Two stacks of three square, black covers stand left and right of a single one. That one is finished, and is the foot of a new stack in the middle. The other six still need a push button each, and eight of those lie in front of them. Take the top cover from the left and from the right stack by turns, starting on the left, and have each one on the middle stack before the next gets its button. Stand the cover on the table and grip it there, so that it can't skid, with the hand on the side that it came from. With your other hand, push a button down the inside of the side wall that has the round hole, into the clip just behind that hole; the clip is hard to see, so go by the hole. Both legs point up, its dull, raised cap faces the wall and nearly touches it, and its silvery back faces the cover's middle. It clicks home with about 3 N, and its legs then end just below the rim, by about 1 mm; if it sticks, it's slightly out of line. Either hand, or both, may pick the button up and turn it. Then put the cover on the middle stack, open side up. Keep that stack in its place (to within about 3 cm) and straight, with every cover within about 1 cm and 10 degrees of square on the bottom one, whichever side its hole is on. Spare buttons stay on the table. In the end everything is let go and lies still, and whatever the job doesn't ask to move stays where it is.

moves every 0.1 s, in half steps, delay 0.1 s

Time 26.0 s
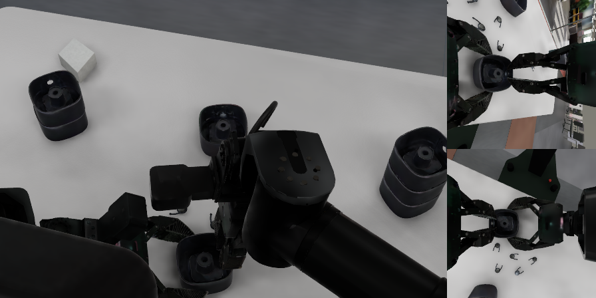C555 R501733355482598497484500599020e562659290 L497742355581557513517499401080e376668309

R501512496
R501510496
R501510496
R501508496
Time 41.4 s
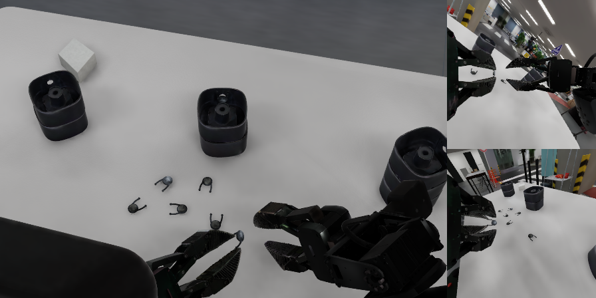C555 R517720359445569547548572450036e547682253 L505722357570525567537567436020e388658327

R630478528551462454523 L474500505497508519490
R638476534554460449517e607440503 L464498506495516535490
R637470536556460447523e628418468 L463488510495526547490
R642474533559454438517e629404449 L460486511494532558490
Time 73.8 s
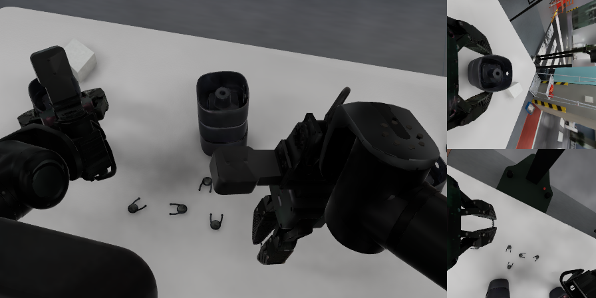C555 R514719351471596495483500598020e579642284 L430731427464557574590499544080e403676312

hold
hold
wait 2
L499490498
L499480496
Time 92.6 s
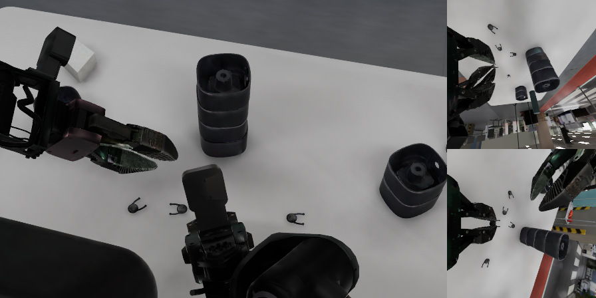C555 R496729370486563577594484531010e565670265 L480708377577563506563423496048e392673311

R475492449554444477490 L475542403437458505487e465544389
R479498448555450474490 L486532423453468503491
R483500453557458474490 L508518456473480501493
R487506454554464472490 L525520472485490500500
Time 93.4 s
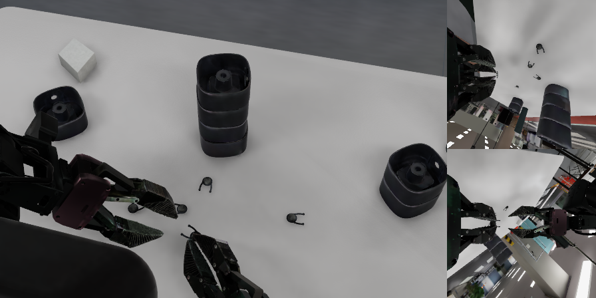C555 R491723359455514588559431541010e574665254 L484719360575566501560432542034e390682293

R496502495 L508504500
R496502495 L504500501
R496502495
R496502495
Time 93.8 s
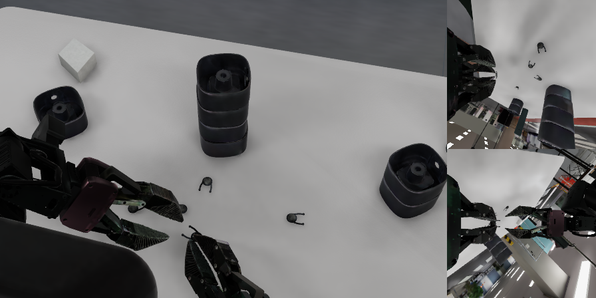C555 R490723358455514588559431541010e574665254 L485720360575567501560432542034e390682293

hold
hold
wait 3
L504502501
L506506500499502498500
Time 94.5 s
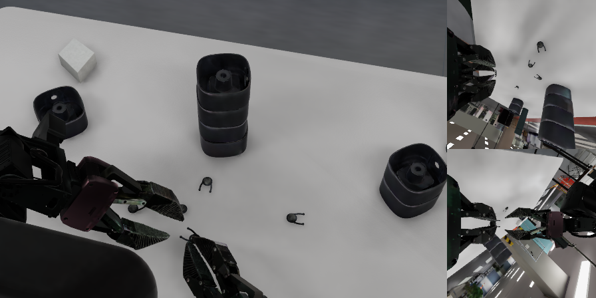C555 R490723358455514588560431542010e574665254 L485720360575567501560432542034e391682294

L510510499
L513514501498502499500
L513510501499502498494
L507506502500500500494
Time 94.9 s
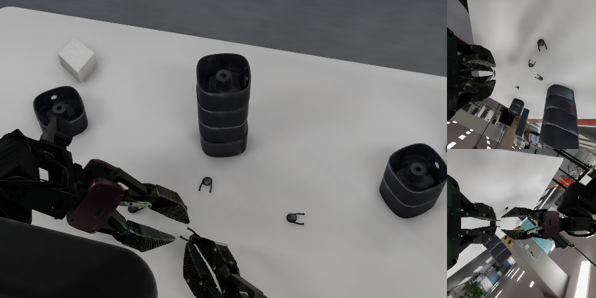C555 R490723358455514588560431542010e574665254 L487722360576565499560431541033e392682295

L502504499500500500467
L502502499500500500469
L500500500500500500479
L500500500500500500481
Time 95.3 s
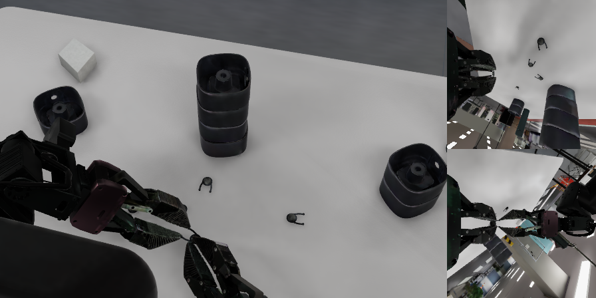C555 R490723358455514588560431542010e574665254 L488722360576565499560431541020e392682295

L500500500500500500481
L500500500500500500481
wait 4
R500500500500500500524
R500500500500500500524
R500500500500500500520
R500500500500500500508
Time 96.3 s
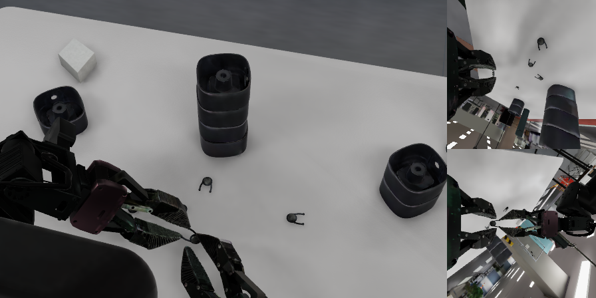C555 R490723358455514588560431542031e574665254 L488722360576565499560431541020e392682295

hold
hold
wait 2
R506498492
R513498486
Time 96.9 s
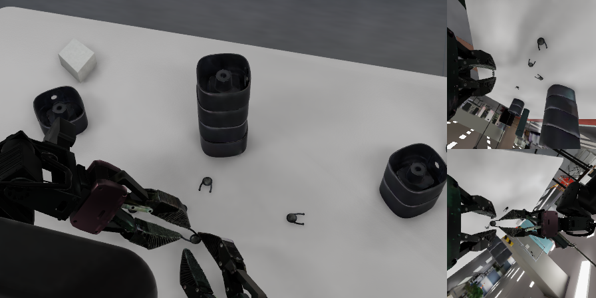C555 R490723358455514588560431542032e575664253 L488722360576565499560431541020e392682295

R530498475498502501500
R545496467497502503500
R572498484488502508509 L496500501
R593498505479504512509 L490500503
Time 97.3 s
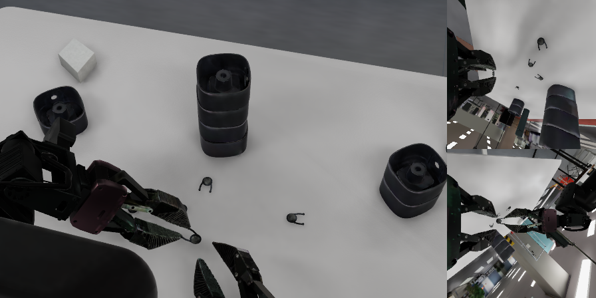C555 R499723353455517587562436545034e580659250 L488722360576565499560431541020e392682296

R613492526475508513516 L483500505507510502490
R618492535473510514512 L479498506516518506490
R622490540473510514518 L483496507527530509490
R621490539473512516513e523460485 L488498503536542511490
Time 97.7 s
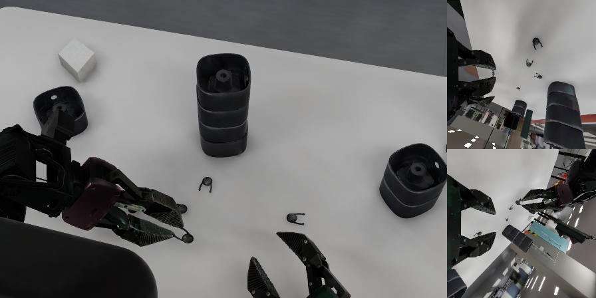C555 R522722358457531585572455553052e587649248 L485722360573568497567430525020e390679301

R623492538473514516517e519464486 L487496506539548512490
R624494535471514514512 L488494508539550512490
R625494537473514514517 L490494507539552512490
R626488541475516513513 L490492507538554510490
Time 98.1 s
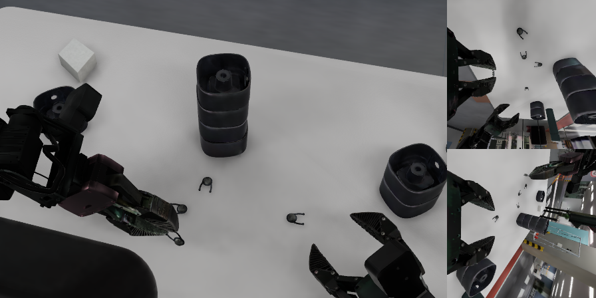C555 R546722365459543580581477553070e591642247 L482722360565576492573435478020e390672313

R625492537472518512518 L491492507536556509490e506450565
R626490541474518511513 L494490508533556507490e502448560
R614488549480516510514 L488490508536556509490
R603490554483514507509 L493488504533558507490
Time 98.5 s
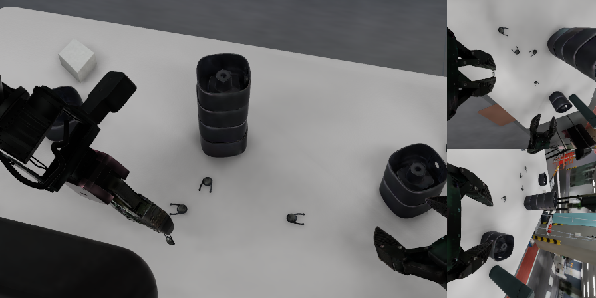C555 R570721372464555575588495546088e592638250 L480722361556582487559450436020e391662325

R567492547491508505506 L494488500531560506490e472420554
R545492541497506503500 L490492501531562506490e466404555
R519500522 L480500502529564508490
R507498510e494512502 L483500499527564509490
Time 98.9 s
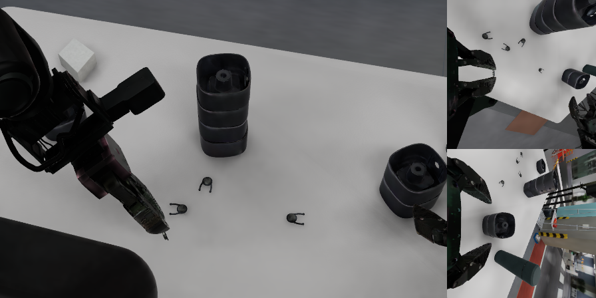C555 R580720379465558574590500543094e591640256 L479720362547586482525467409020e388648334

Re497510497 L485498498524564506490
L485498498522564504490
R498502499 L481500499520562505490
L485498498519562503490
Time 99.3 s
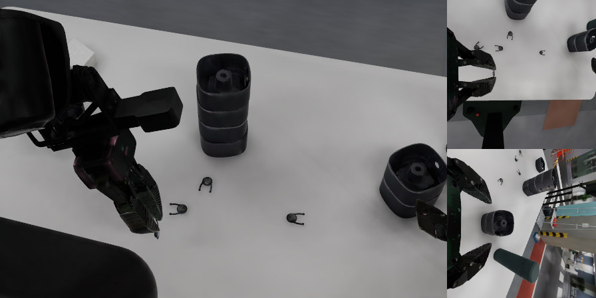C555 R580720380465558574590500543094e591641256 L477720362535591477480484403020e387636339

L485498500517564501490
L485498500513564501490
L487500504511562501490
L487500506510562499490
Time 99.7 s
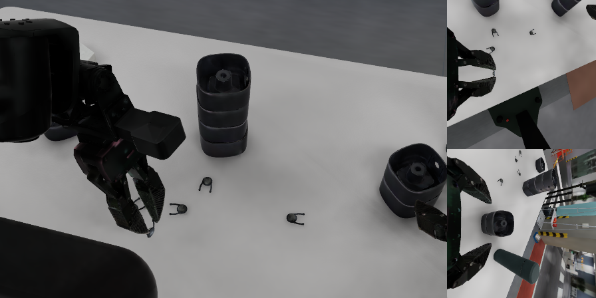C555 R580720380465558574590500543094e591641256 L475719361523593473437493422020e388630342

L489498505510564497490
L487498506508564498490
L488498503506560498490
L491498505503558497490e535510507
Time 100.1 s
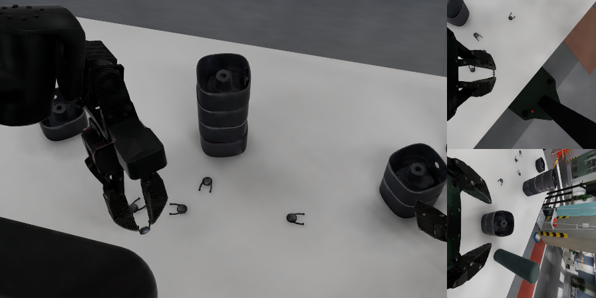C555 R580720380465558574590500543094e591641256 L472718361512595470408498460020e393629343

L493498506501542498490e528512504
L499500504499524498490
L500502500500512500490
L502502499
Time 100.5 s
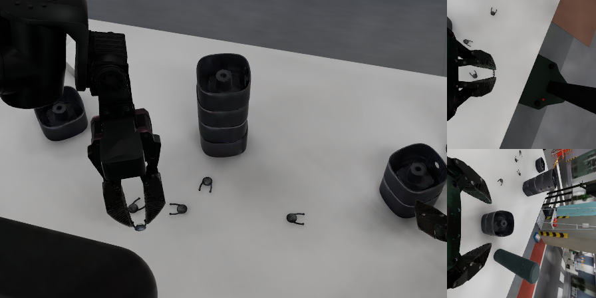C555 R580720380465558574590500543094e591641256 L471718362506595469402500481020e397630344

hold
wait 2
R498508507
R494518514
R489528526
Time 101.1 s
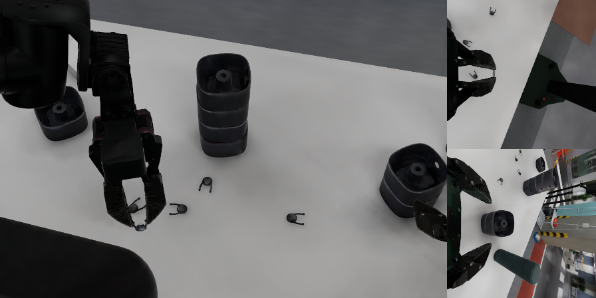C555 R579722381465558574590500543094e589643258 L471718362505595469402499482020e398630344

R485534535
R482532540
R484528540
R490520532
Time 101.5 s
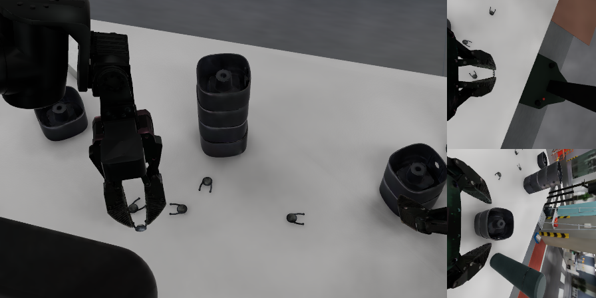C555 R576729388465558573590500543094e585648264 L471718362505595469402499482020e398630344

R492512523
R499504511501498498460
R499500504502498499460
R502500501500500500460
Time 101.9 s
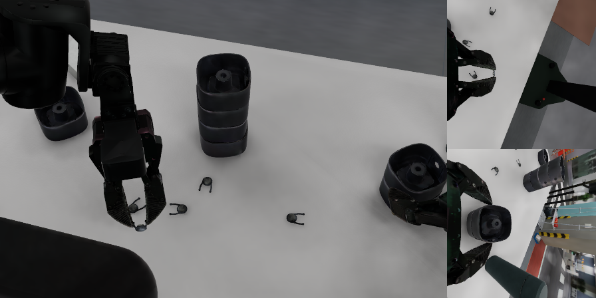C555 R575731391465558574590499543082e583651268 L471718362505595469402499482020e398630344

R500500500500500500460
R500500500500500500460
R500500500500500500460
hold
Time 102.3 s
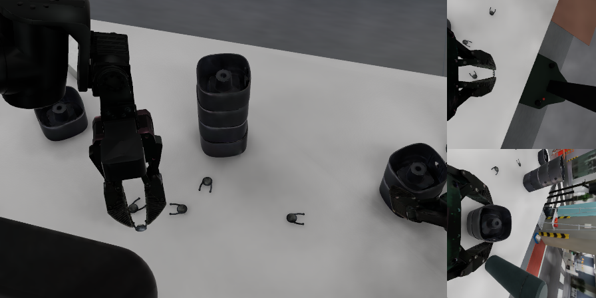C555 R575731391465558574590500543082e583650268 L471718362505595469402499482020e398630344

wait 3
R499490498
R501480496
R499468473
R493462452
R469478428498490499490
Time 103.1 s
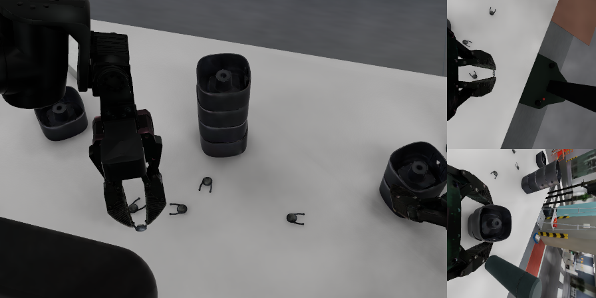C555 R574725386465558574590500543082e586647263 L471718362505595469402499482020e398630344

R444494414495482497490
R413508429492468494490
R390514448492454492490
R376512466494448493490
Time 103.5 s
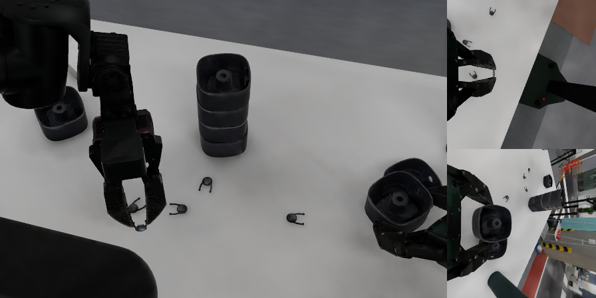C555 R558726372452563561578499562082e590642257 L471718362505595469402499482020e398630344

R374512473495448495490
R372514474495446497490
R374512473498446499490e467540545
R378514474498446501490e460544549
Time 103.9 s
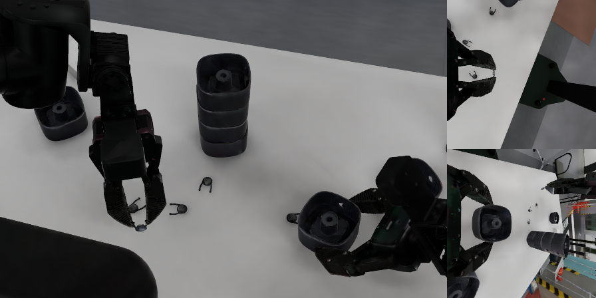C555 R531730364435567535547499588082e585647265 L471718362505595469402499482020e398630344

R376514475499448504490
R379514476500446506490
R379514476500446508490
R383518477503450510490 L508502498
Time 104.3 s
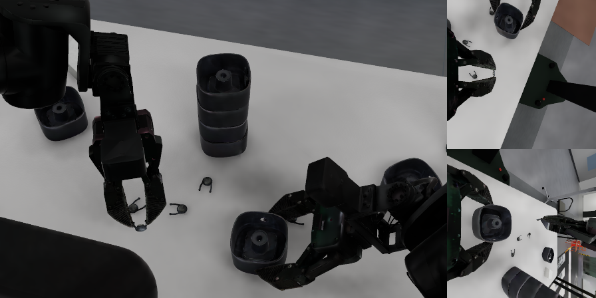C555 R505733357423564506509502600082e574655277 L471718362505595469402499482020e398630344

R387520476501454512490 L516502498
R412526477500466508490 L533506493
R433530484502480506490 L545510491
R465526487501492502490 L553512489
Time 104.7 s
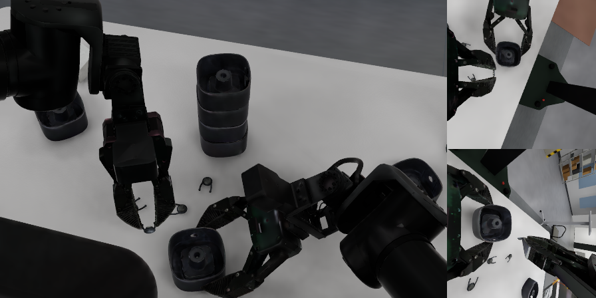C555 R487737353420559487484500599082e562661287 L476719361505595469402499482020e401631345

R482520488 L551512490
R496510495 L540508493
R498504499 L526504495
Re493508498 L512502499
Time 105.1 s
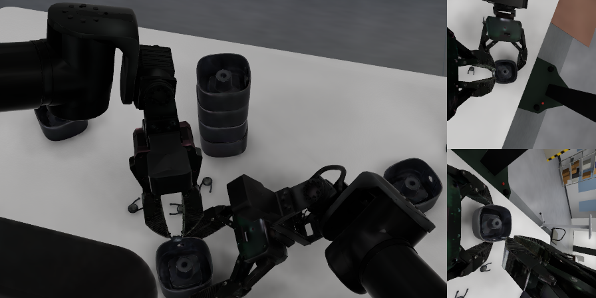C555 R483740351420558485482500598082e558663288 L485721359505595469402499482020e409633345

L506502500
L502500501
hold
hold
